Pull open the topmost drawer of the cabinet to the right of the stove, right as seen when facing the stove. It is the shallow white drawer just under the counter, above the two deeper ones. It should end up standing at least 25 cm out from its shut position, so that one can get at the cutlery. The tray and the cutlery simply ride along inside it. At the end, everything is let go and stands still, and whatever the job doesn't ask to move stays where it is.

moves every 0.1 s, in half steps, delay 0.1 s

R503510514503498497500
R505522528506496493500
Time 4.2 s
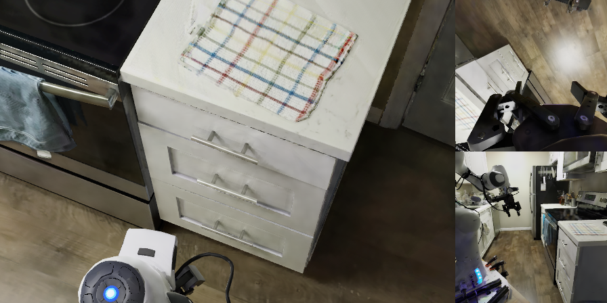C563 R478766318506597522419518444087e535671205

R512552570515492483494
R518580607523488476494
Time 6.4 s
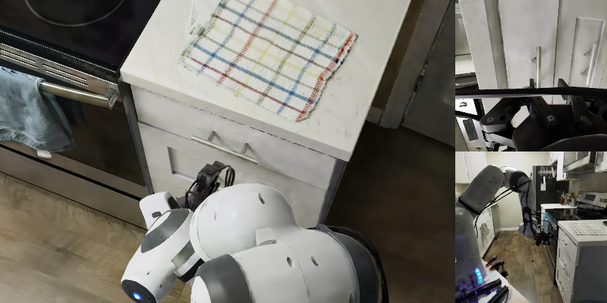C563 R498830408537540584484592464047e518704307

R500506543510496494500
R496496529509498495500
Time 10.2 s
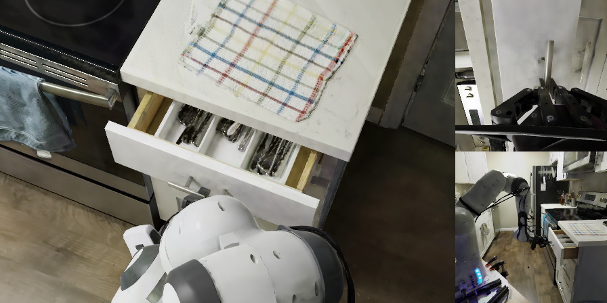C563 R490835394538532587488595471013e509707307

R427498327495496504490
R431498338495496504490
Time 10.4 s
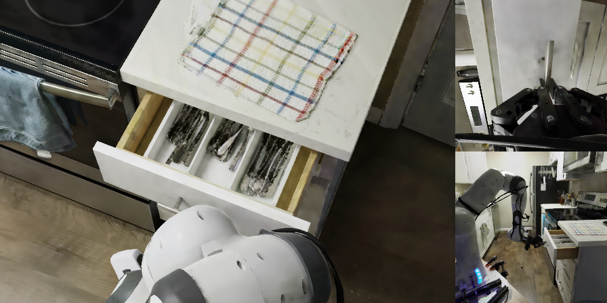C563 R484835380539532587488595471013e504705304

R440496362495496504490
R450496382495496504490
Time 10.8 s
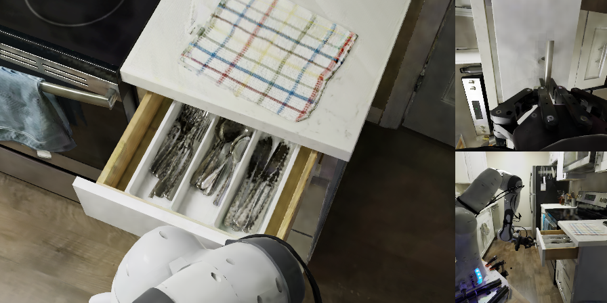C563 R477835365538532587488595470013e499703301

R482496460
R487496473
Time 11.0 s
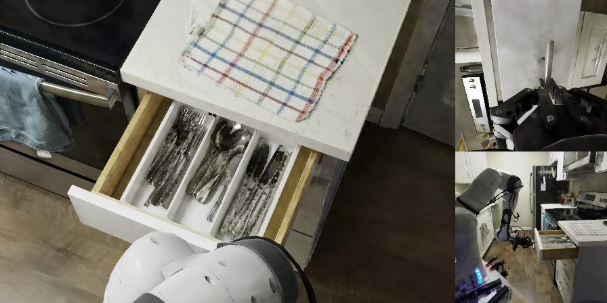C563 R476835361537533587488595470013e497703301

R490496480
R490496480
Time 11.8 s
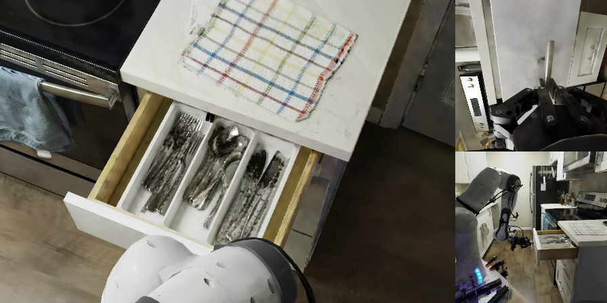C563 R474835357536535587487594467013e497701299

R503494507
R503494507
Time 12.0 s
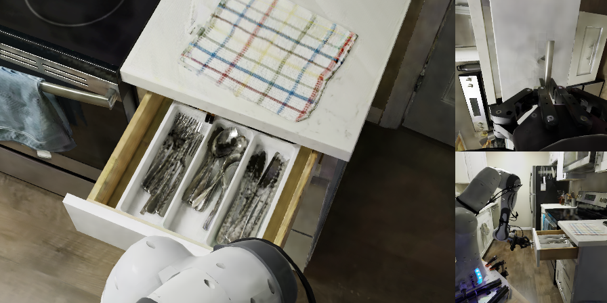C563 R474835357536536586487593467013e497701299

R504494509
R504494509
R503494507
R504494509
R503494507
R503494507
R503494507502502499532
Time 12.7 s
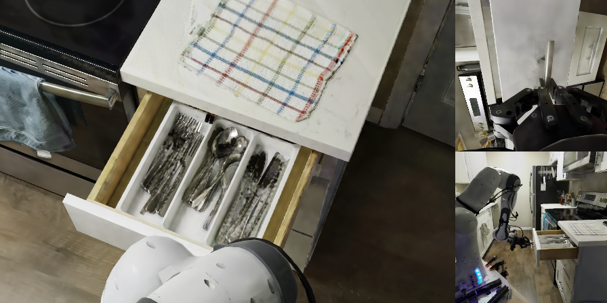C563 R474835357536536586486593467013e497701299

R502494506502500499532
R500492500502500499540
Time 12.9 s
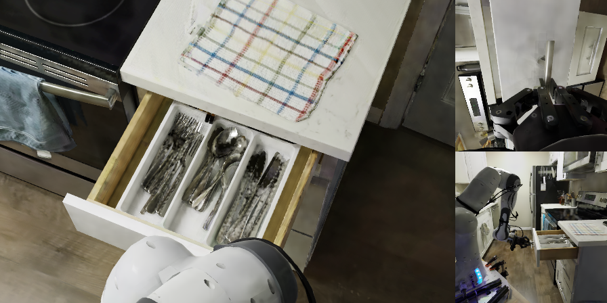C563 R474834358536535587486594468022e497700299

R499496487501500497540
R493498464499500498537
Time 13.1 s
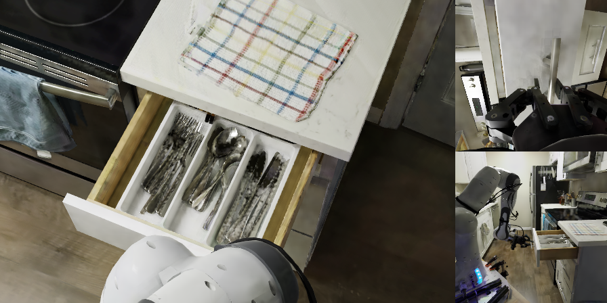C563 R474833359536534587486594469036e497700298

R487496443499500496528
R479490423499500496527
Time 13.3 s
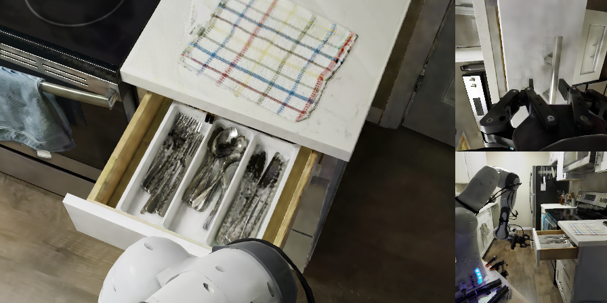C563 R472832357536534587486594469058e496699297

R476480411499500496518
R482480419499500498512
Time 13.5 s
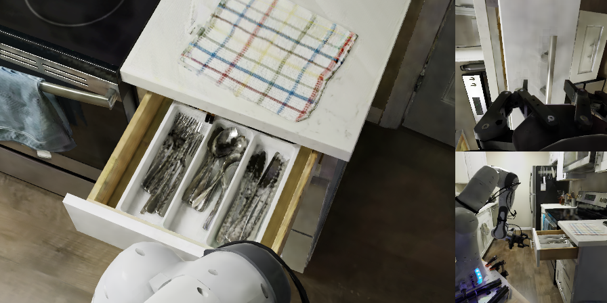C563 R470832353536535587486594468072e495698296

R490482435
R503490458
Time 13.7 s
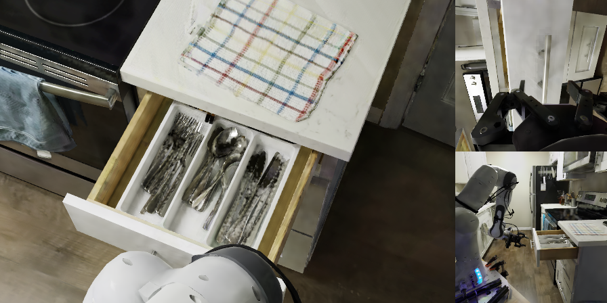C563 R467829347536535587486594468080e493697294

R511498474
R515504483
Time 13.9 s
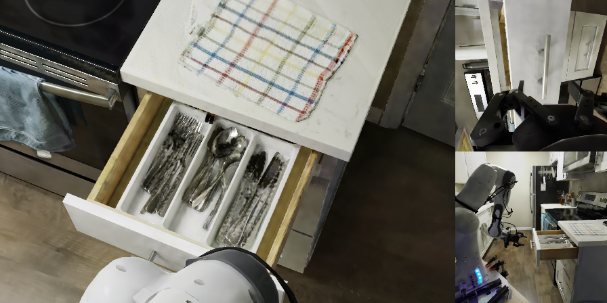C563 R467828346535535587486594468080e493696293

R513506484
R510506487
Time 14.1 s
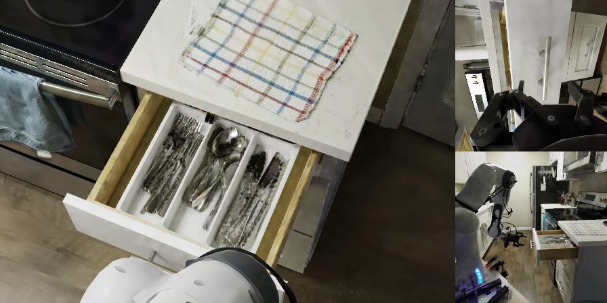C563 R468828345536534587486594468080e493696292

R506506489
R502508495
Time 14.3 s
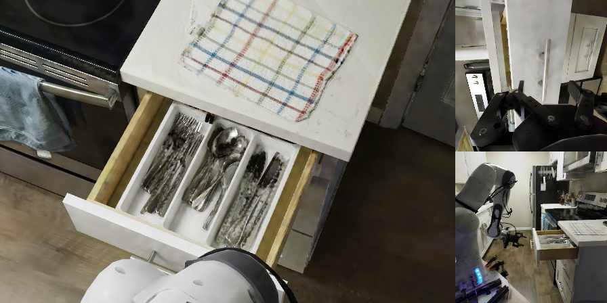C563 R468828344536534587487594469080e493696292

R502508499
R501508502
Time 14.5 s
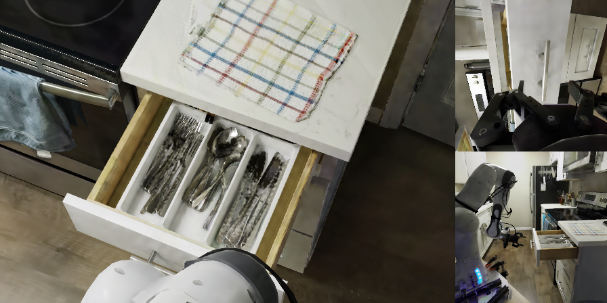C563 R468828344536534587487594469080e493696292

R501508502
R499508503
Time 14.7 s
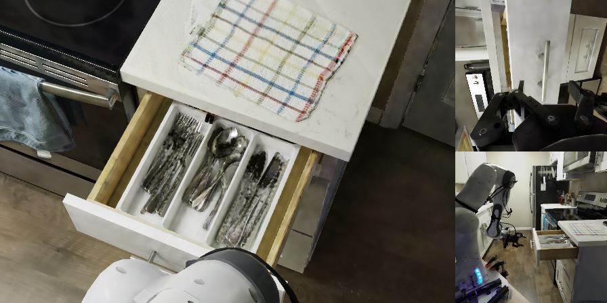C563 R469828344536534587487594468080e493696293

R496506501
R494504502
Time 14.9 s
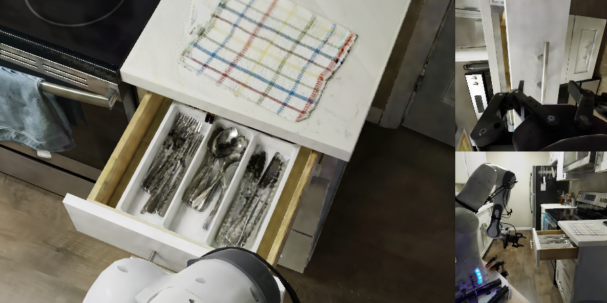C563 R469829344537535586487594468080e493696293

R495502504
R495500504
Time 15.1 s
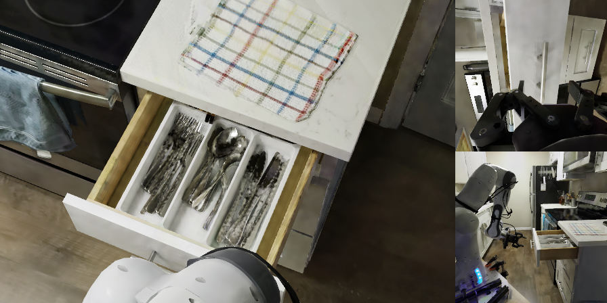C563 R469829344537535586487594468080e493696293

R497500503
hold
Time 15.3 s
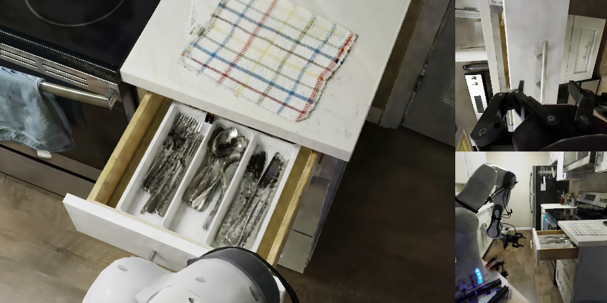C563 R469829344537535586486594468080e493696293

hold
hold
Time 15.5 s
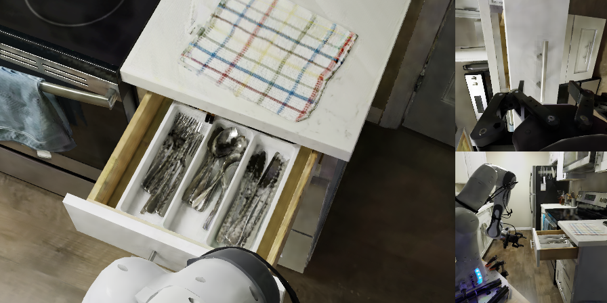C563 R469829344537535586486594468080e493696293

hold
hold
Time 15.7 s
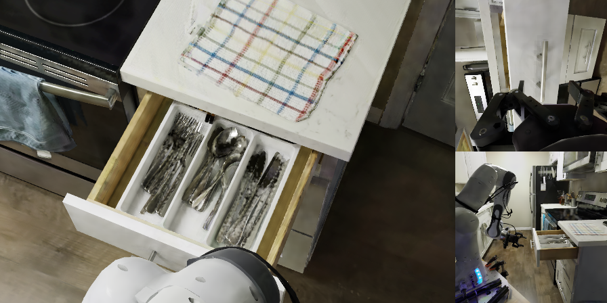C563 R469829344537535586486594468080e493696293

hold
hold
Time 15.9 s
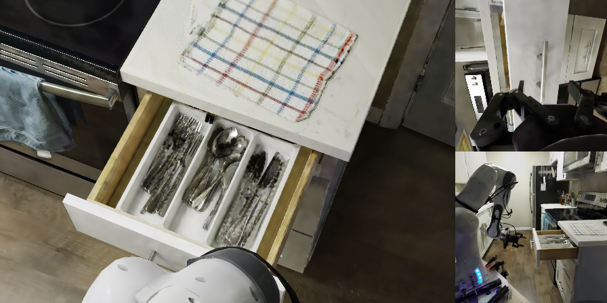C563 R469829344537535586486594468080e493696293

hold
hold
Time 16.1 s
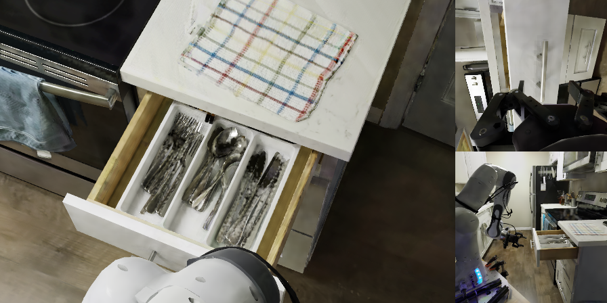C563 R469829344537535586486594468080e493696293

hold
hold
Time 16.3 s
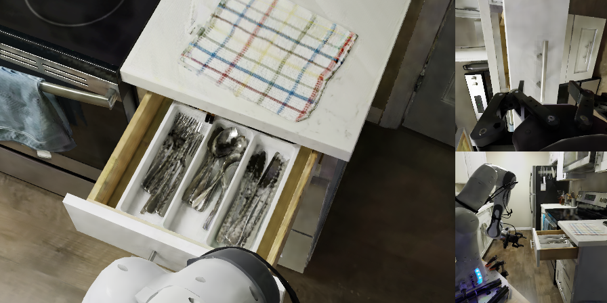C563 R468829344536535586486594468080e493696293

hold
hold
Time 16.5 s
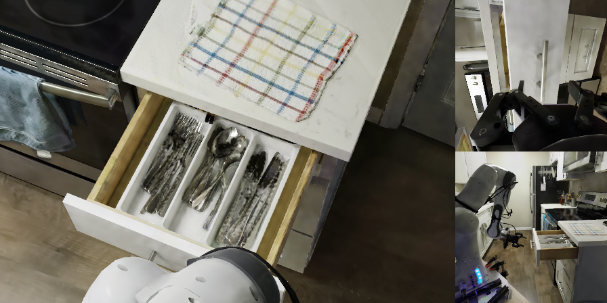C563 R468829344536535586486594468080e493696293

done
